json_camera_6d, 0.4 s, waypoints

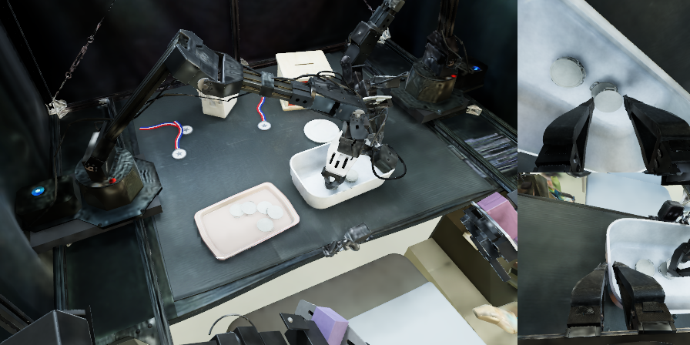R 297 -79 901, 28 94 -18, -88 17 -44, 5. L 179 16 871, -2 67 74, -42 66 -62, 36. Camera 680, 0 -68 -73
{"right": {"position": [0.297, -0.079, 0.901], "rotation": [0.380, -0.280, -0.882, -0.883, 0.175, -0.436], "gripper": 0.005}, "left": {"position": [0.179, 0.016, 0.871], "rotation": [0.907, 0.323, -0.269, -0.420, 0.664, -0.619], "gripper": 0.036}}

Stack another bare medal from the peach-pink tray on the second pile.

{"right": {"position": [0.297, -0.079, 0.901], "rotation": [0.379, -0.280, -0.882, -0.883, 0.175, -0.435], "gripper": 0.001}, "left": {"position": [0.182, 0.014, 0.874], "rotation": [0.911, 0.307, -0.277, -0.413, 0.671, -0.616], "gripper": 0.025}}
